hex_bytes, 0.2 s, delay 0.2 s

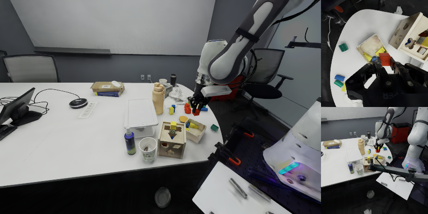R 219 380 536, -1 100 0, -95 -1 -30, 30. Camera 598, 2 56 83, 100 -4 0

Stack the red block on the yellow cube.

915A368297F780A96AFFF
